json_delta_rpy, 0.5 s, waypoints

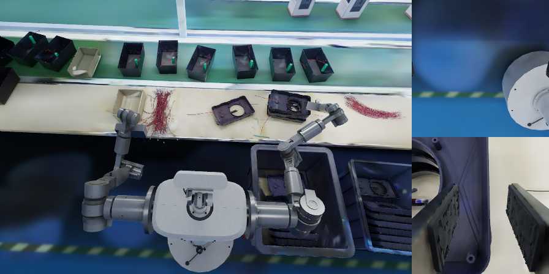R 716 -668 130, 57 -10 -81, -18 -98 0, 33. L 482 430 25, 0 0 -100, 0 -100 0, 94. Camera -149 -14 1324, 46 1 -89, 4 -100 1

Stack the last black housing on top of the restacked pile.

{"right": {"position": {"x": -0.8, "y": -1.4, "z": 22.3}, "rotation": {"roll": 0.0, "pitch": 0.5, "yaw": 0.0}, "grip": 0.34}, "left": {"position": {"x": 0.0, "y": 0.2, "z": 0.0}, "rotation": {"roll": -0.1, "pitch": 0.0, "yaw": 0.0}}}
